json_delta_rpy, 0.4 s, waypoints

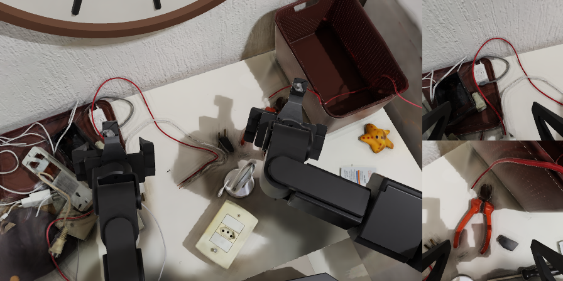R 577 -67 102, 50 -25 -83, -45 -89 -1, 99. L 602 275 109, 83 8 -55, -1 -99 -16, 99. Base. Camera 280 141 834, 38 -7 -92, -19 -98 0

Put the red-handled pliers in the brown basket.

{"right": {"position": {"x": 0.0, "y": -0.1, "z": 0.0}}, "base": {"forward": 19.2, "left": 1.7, "turn_left": 0.1}}
